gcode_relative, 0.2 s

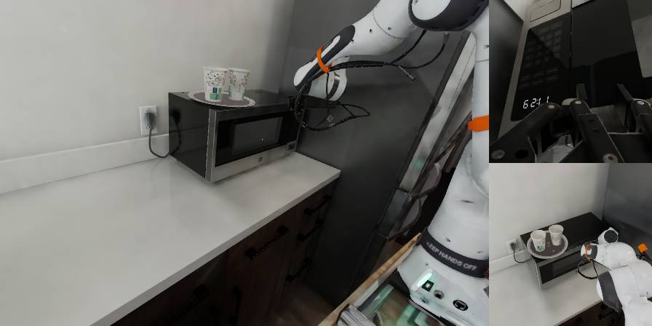R 706 -199 271, 60 -23 -76, 33 94 -3, 32. Camera -18 664 489, 70 -58 -42, -59 -80 12

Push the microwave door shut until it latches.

G91 G1 X-29.1 Y-3.1 Z8.5 A-0.1 B0.0 C0.2 S72.5
